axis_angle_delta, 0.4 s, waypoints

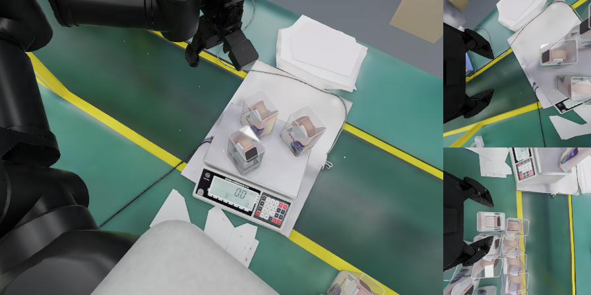R 284 -267 153, 38 12 -92, 30 -95 0, 83. L 430 447 273, 1 21 -98, -99 11 1, 84. Camera 154 34 884, 22 29 -93, 80 -61 0

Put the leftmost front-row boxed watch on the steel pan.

right position: 1.6 0.5 -2.6; rotation: 0.15 -0.96 0.25 1.6; gripper: 6.9
left position: 0.0 0.0 0.0; rotation: -0.54 -0.77 0.34 0.1; gripper: 8.3
